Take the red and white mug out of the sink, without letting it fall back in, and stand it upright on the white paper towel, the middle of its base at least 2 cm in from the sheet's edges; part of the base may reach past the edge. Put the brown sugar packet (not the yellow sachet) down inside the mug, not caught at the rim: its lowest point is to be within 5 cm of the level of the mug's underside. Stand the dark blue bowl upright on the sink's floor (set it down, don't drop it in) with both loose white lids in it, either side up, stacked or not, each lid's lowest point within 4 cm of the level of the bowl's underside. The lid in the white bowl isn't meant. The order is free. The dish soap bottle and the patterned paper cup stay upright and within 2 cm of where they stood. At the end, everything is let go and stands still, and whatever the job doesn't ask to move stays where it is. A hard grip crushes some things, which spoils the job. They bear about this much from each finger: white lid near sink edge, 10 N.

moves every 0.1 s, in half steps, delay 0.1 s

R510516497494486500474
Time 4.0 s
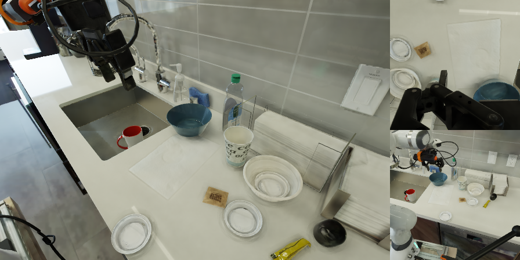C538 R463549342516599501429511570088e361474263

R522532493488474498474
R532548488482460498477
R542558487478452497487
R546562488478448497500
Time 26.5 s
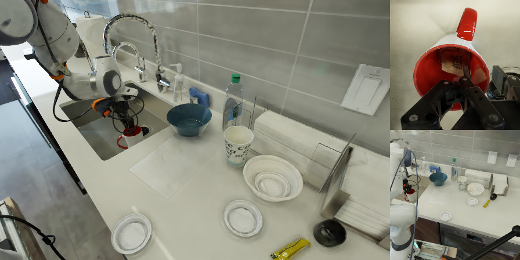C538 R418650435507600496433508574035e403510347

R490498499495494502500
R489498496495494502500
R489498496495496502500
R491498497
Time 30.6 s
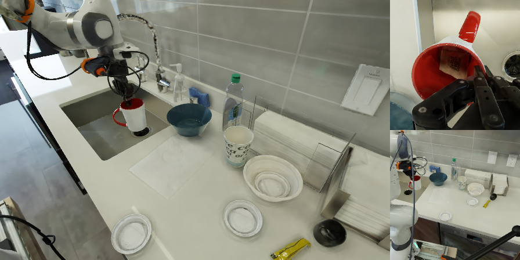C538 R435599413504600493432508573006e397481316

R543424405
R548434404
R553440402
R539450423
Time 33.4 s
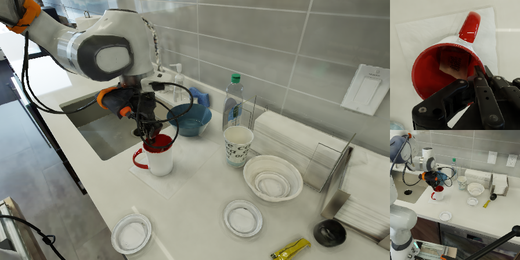C538 R464605363501600492431507573006e395473297

R518510502503498491495
R518510502503498492495
R518510502503500492495
R518508502503500492495
R518508502503500492495
R518508502503500492495
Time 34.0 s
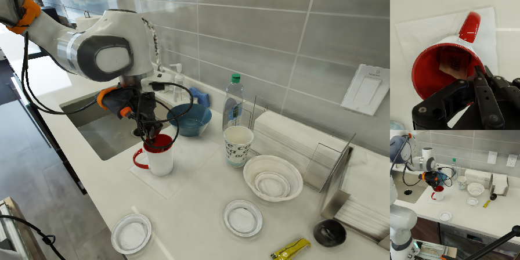C538 R465605363502600493431507572006e395473297

R516508501503500492495
R515508501502500494495
R513508500
R511508499
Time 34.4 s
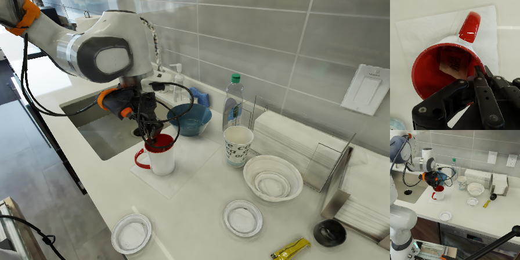C538 R465605364504600493431507572006e395473297

R511508499
R509508499
R506506500
R506506500
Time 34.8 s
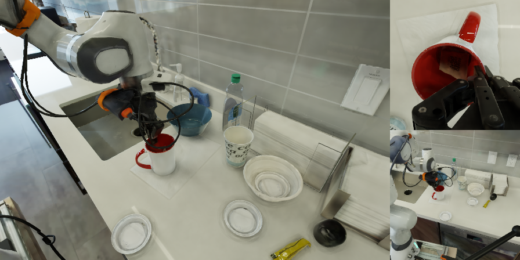C538 R466605364504600494431508572006e395473297

R506506500
R504506499
R504506499
R504506499
R504506499
R503506499
R503506499
R503506499
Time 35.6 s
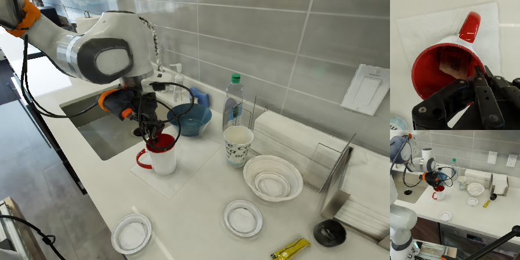C538 R466605364505600494431508572006e395474297

R503506499
R503506499
R503506499
R503506499500502500521
R503506499500502500521
R501506498500502500519
R496498499500500500510
